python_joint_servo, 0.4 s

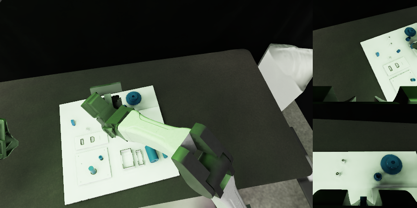R joints 44 124 96 -23 29 31, 427 68 67, 73 3 -69, 3 -100 -1, 9. L joints 28 84 81 -55 32 38, 326 349 207, 64 -25 -73, -34 -94 3, 35. Camera 14 -4 827, 50 -9 -86, -19 -98 0
right.servo_j([0.760, 2.167, 1.677, -0.409, 0.500, 0.547])
right.gripper.move(0.009)
left.servo_j([0.489, 1.470, 1.406, -0.954, 0.551, 0.668])
left.gripper.move(0.035)

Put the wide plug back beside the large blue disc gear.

right.servo_j([0.621, 2.062, 1.543, -0.239, 0.376, 0.386])
right.gripper.move(0.000)
left.gripper.move(0.034)
